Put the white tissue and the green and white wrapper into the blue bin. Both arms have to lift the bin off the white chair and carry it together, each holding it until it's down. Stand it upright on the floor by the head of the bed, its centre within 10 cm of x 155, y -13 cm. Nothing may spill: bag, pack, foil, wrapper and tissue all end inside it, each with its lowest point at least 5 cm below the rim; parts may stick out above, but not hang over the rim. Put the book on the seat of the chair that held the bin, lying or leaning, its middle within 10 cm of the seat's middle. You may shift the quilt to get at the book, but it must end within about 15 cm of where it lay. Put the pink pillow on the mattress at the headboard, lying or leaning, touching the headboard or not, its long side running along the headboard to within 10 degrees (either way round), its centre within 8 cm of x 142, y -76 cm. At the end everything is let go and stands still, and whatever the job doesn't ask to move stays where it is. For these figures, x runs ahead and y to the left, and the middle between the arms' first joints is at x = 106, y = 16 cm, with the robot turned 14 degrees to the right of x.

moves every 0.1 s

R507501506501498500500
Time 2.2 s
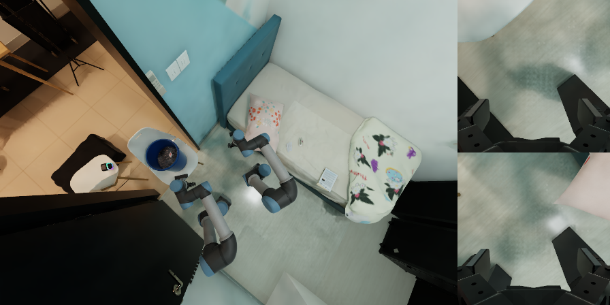C577 R515805336501600500597499523085 L416804250499600499597501523085

R515501511502496501500
R530502523504491502500
R544504533505487503500
R561505543507482504500
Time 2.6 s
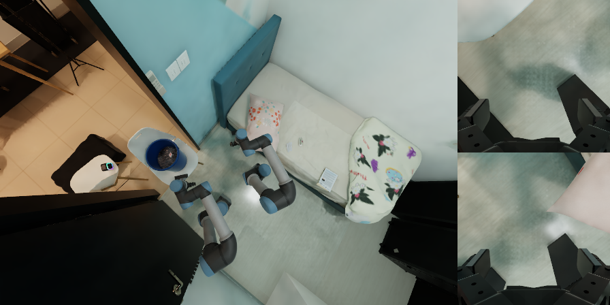C577 R520805341499600503596500529085 L416804250499600499597501523085

R573507550508478505500
R584508552509475505500
R591508552510474506500
R596509547510473507500
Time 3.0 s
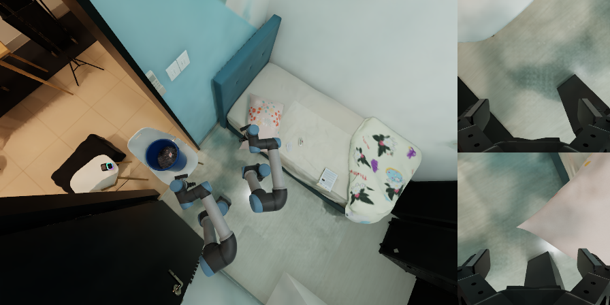C577 R539806354493599509588502547085 L416804250499600499597501523085

R600509543510472507500
R603509536510472508500
R605509530510471508500
R606509522510471509500
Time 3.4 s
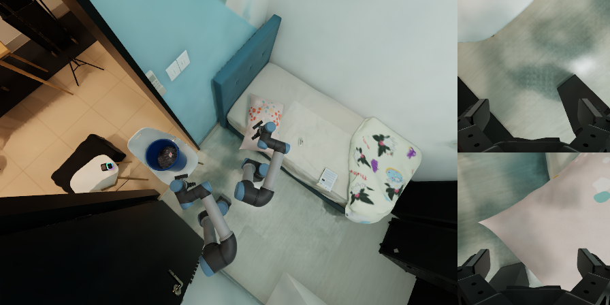C577 R563808365484598514574503567085 L416804250499600499597501523085

R607509515510471510500
R608509507509472511500
R609508501509472511500
R609507494508472511500
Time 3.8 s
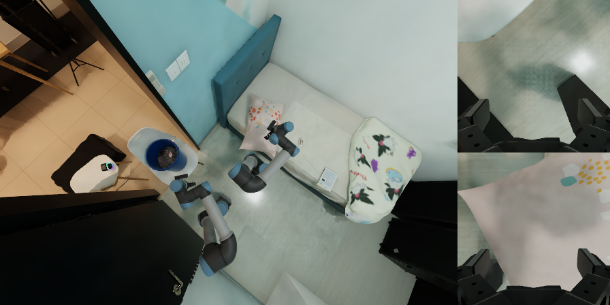C577 R589810368472595516556503583085 L416804250499600499597501523085

R609507488508473511500
R607507482507473511500
R606507478507474511500
R597506477506476511500
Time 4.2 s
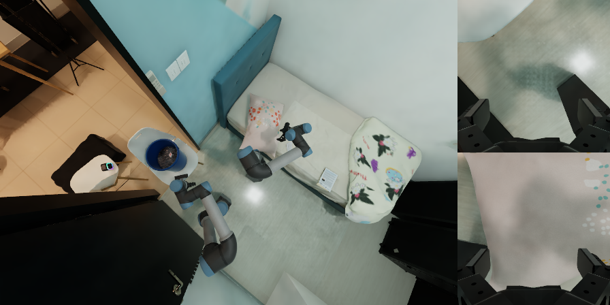C577 R615811366461591513536502593085 L416804250499600499597501523085

R589506477505478510500
R572505480504482508500
R556505484503486507500
R537504489502491505500
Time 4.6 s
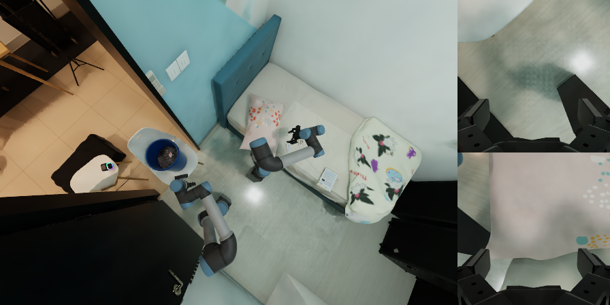C577 R634812362453588510520500598085 L416804250499600499597501523085

R522503493501494503500
R512502496501497502500
R506501497
R502501498
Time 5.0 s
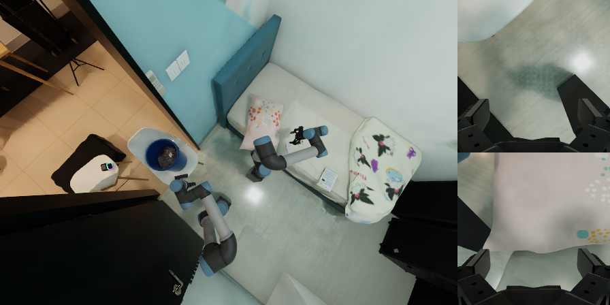C577 R638812360451587509517499599085 L416804250499600499597501523085

hold
hold
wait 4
R501510502
R502519503
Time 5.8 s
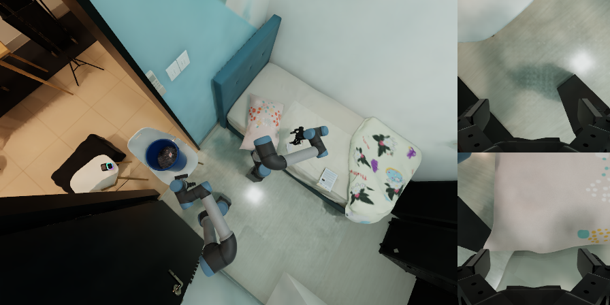C577 R638813360450586509516499599085 L416804250499600499597501523085

R504540507499502500500
R505557509
R506573512500503500500
R507583514500503500500
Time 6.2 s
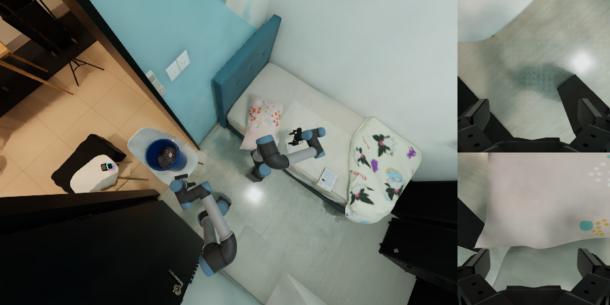C577 R640825362451586509518500598085 L416804250499600499597501523085

R506586513500503500500
R505586512
R503582509
R501578507
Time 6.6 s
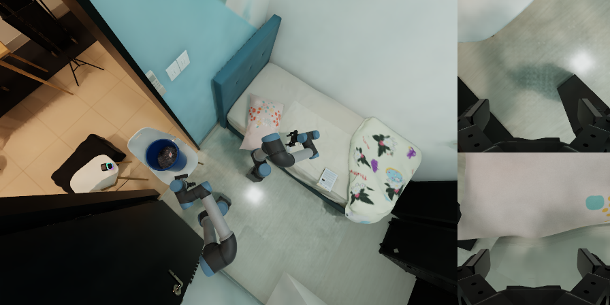C577 R642845365451586510520500598085 L416804250499600499597501523085

R500572505
R499568503
R497565502
R496562502
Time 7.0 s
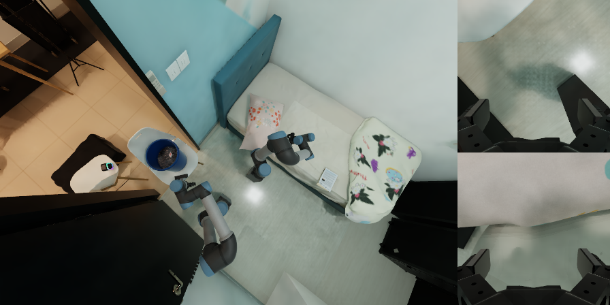C577 R642862365451587510520500598085 L416804250499600499597501523085

R486550504
R477539506
R467525507500502500500
R460515507
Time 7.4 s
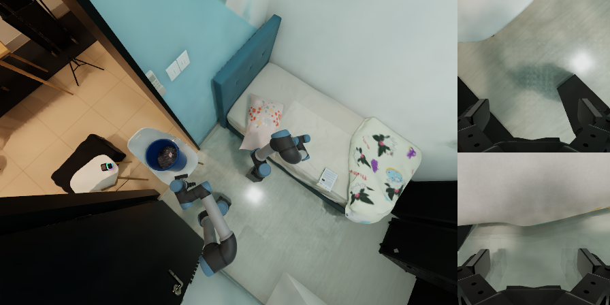C577 R638872366451586510521500598085 L416804250499600499597501523085

R452508505500506500500
R446503502500508500500
R442501501500511500500
R439500500501512500500
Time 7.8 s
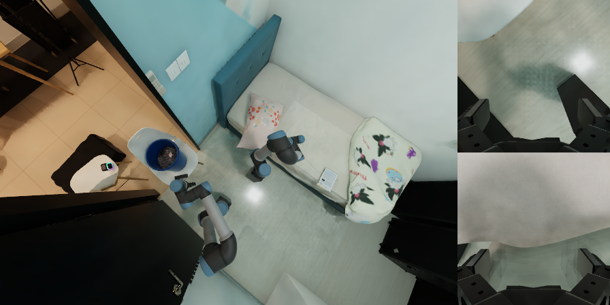C577 R626874367451586513526500596085 L416804250499600499597501523085

R440500501501512500500
R441500502501512500500
R441499503500512500500
R440499505500513500500
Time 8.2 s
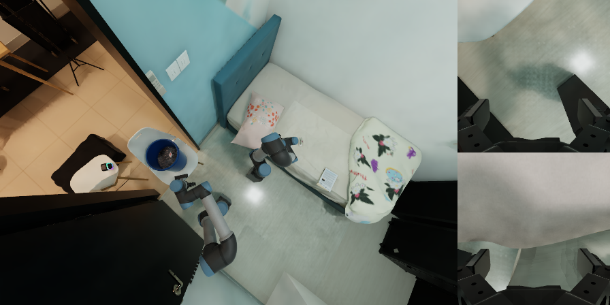C577 R612874367453586518536500593085 L416804250499600499597501523085

R441499506500512500500
R442499507500512500500
R442500509500512500500
R441500510501513500500
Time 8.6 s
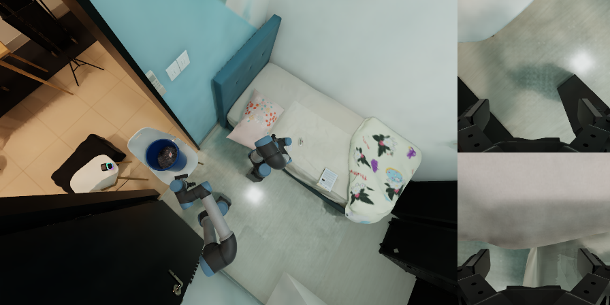C577 R598874368455587522546501589085 L416804250499600499597501523085

R440500512501513500500
R439499513501513500500
R446499513501511500500
R452499512500510500500
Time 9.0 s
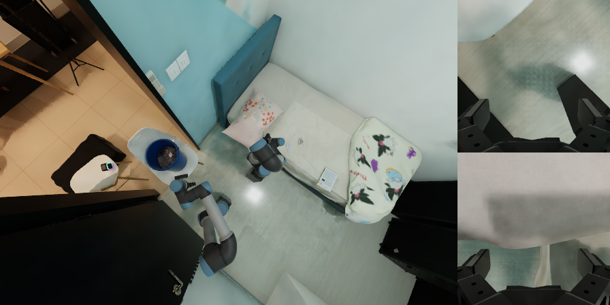C577 R584874371458587527555500584085 L416804250499600499597501523085

R468491507500507500500
R481483503500504500500
R494467499
R502454497
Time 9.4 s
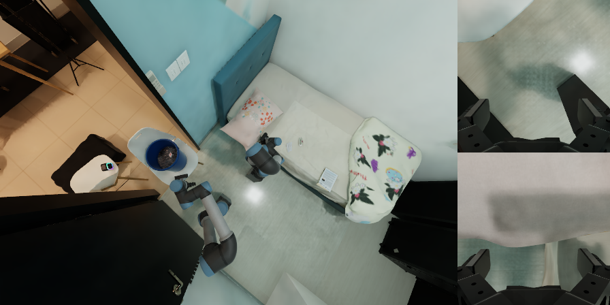C577 R579870371459587529559501581085 L416804250499600499597501523085

R506437500
R509424504
R508413510
R507406514
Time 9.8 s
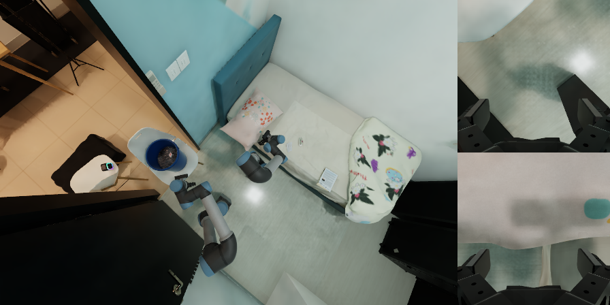C577 R581854372459587529559501581085 L416804250499600499597501523085

R506403517
R505402519
R504410518
R503418517
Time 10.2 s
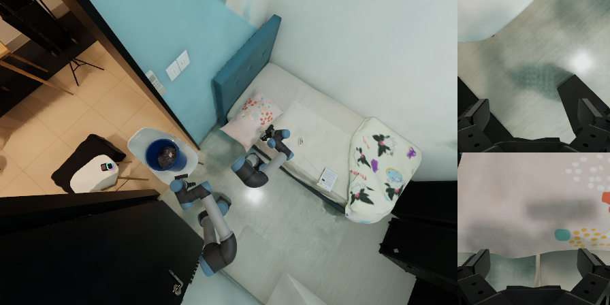C577 R582832376459587529559501581085 L416804250499600499597501523085

R502434513
R501448511
R500465507
R499478505
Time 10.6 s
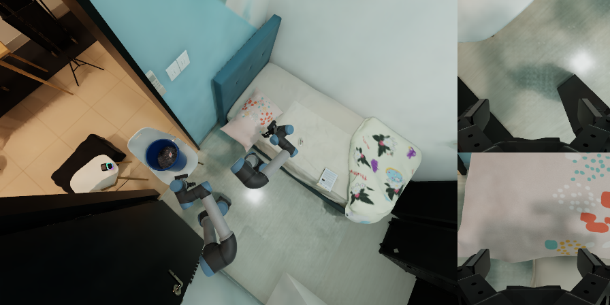C577 R583819379459587529559501581085 L416804250499600499597501523085

R499487503
R499493502
R499495501
R499497501
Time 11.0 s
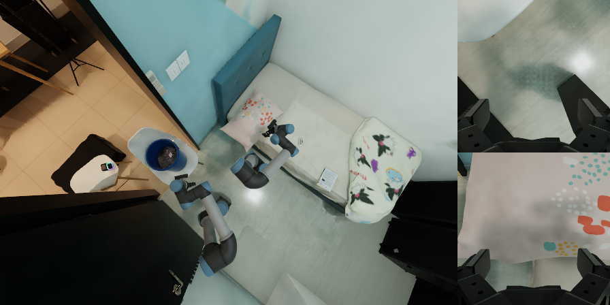C577 R583817380459587529559501581085 L416804250499600499597501523085

R499498501
hold
hold
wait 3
R492501497500505500500
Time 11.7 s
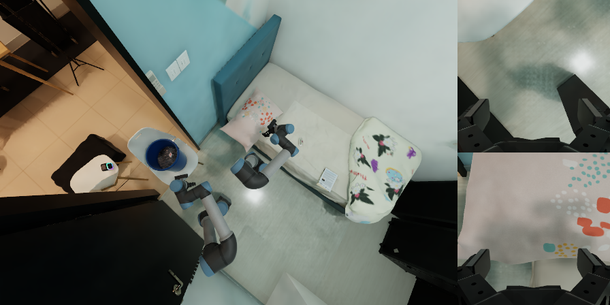C577 R583816380459587529559500581085 L416804250499600499597501523085

R483502493500510500500
R464505487500520500500
R448507481500529500500
R432510475500538500500
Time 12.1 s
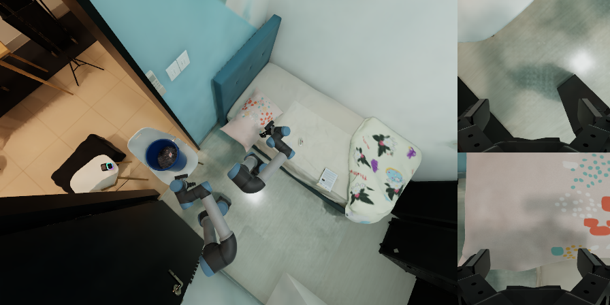C577 R575816377464587535570500572085 L416804250499600499597501523085

R420511471500544500500
R417513470500546500500
R432510474501539501500
R431510474501539501500
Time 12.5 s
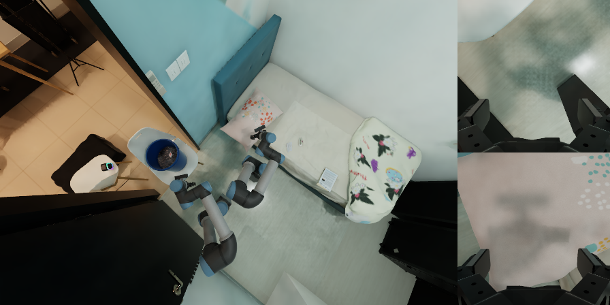C577 R558819371478587544589499545085 L416804250499600499597501523085

R444508478502532501500
R440508477501534501500
R452507481501528501500
R445508479501532501500
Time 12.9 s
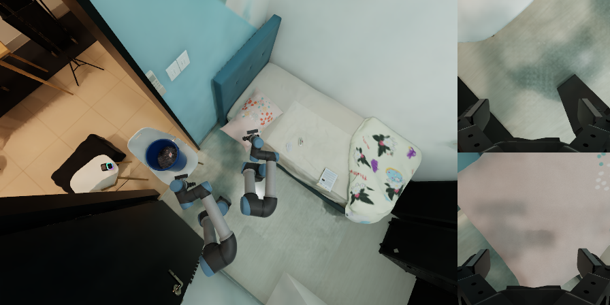C577 R544820366491587548598500519085 L416804250499600499597501523085

R455507483501526501500
R447510480501531500500
R457508484501525500500
R446511480501532500500
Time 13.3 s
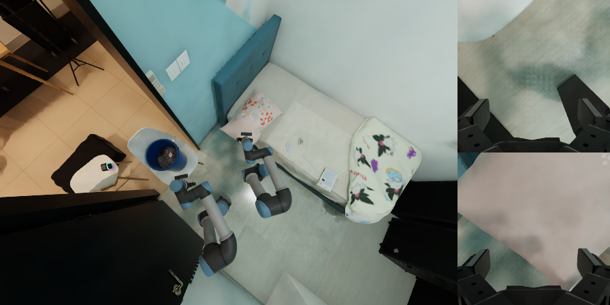C577 R533822361502587549600500496085 L416804250499600499597501523085

R449524481501537499500
R451537482501543499500
R463546486501541499500
R476551490501537499500
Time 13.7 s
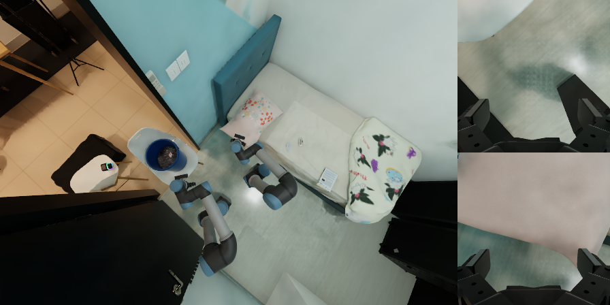C577 R521829357517587546593500464085 L416804250499600499597501523085

R487559494501533499500
R494565496500530499500
R498569498500524499500
R500571498500519499500
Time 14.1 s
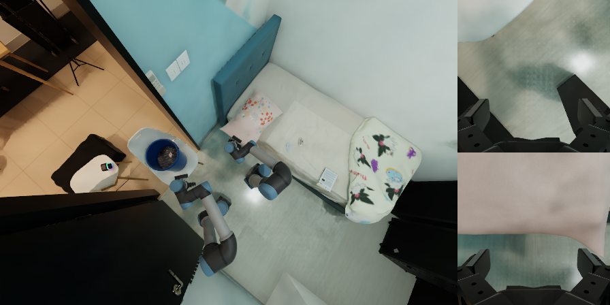C577 R519844356529587540581501441085 L416804250499600499597501523085

R502570498500512499500
R502568498500507499500
R503566498500504499500
R503564498
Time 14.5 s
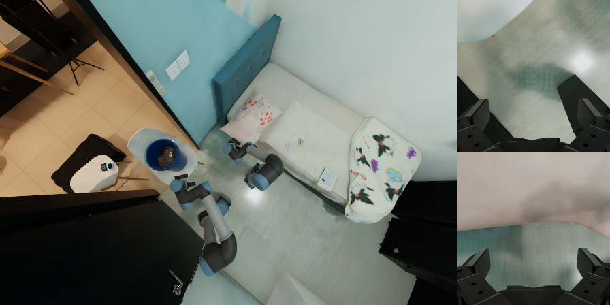C577 R518860356532587538576501435085 L416804250499600499597501523085

R508556504
R513548509
R519533516
R524522522
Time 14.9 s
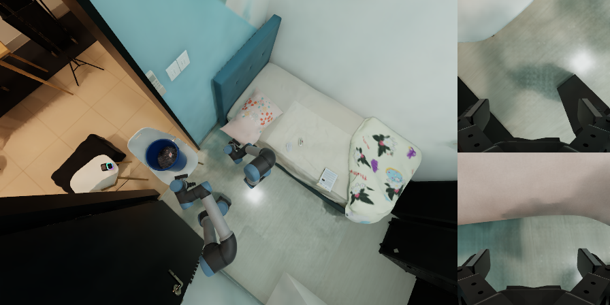C577 R520871358532586539576501435085 L416804250499600499597501523085

R529513529
R533507535499499499500
R536505539
R539503542499498499500
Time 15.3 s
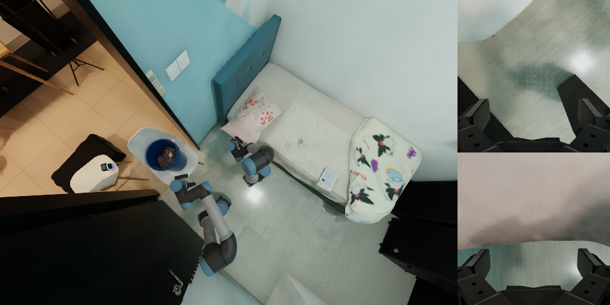C577 R527873366532586539576501435085 L416804250499600499597501523085

R540503544
R540502545499497500500
R540502546
R539502546
